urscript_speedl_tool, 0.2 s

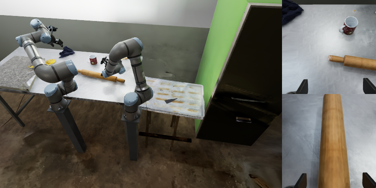R -410 1127 1453, -59 79 19, 31 0 95, 87. L -776 797 1435, 10 88 46, 99 -3 -15, 87. Camera 1210, 0 71 71, 100 0 0

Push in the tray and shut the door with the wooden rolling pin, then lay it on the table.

speedl(in_tool([0.003, 0.000, -0.004, 0.00, 0.00, 0.00]), a=5) # right
rq_move(0) # right
speedl(in_tool([0.000, 0.000, 0.000, 0.00, 0.00, 0.00]), a=5) # left
rq_move(0) # left
